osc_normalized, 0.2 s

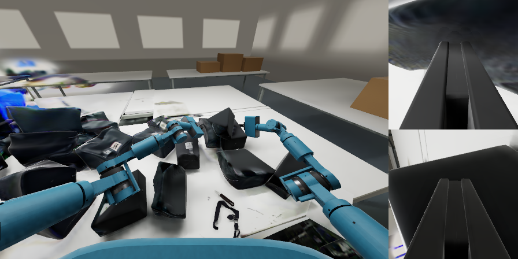R 869 -346 97, 80 43 -42, -43 -8 -90, 0. L 773 -45 137, 70 -51 -50, -72 -53 -46, 0. Base. Camera 56 2 607, 83 0 -56, 0 -100 0

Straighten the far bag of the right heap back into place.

[0.000, 0.000, 0.000, 0.000, 0.000, 0.000, 1.00, -0.026, 0.024, 0.052, -0.023, 0.011, -0.006, 1.00, 0.000, 0.000, 0.000]
